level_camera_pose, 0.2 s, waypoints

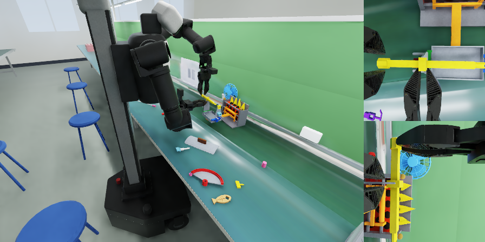R 168 503 1111, 92 0 40, 40 -3 -92, 10. L 157 467 1181, -1 100 -3, -92 -2 -40, 25. Camera 647, 0 51 86, 100 0 0
R542626528592500540540497408010 L539617545499600497408498460025

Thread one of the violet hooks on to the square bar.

R542626528592500540540497408011 L539615545499600497408498460024
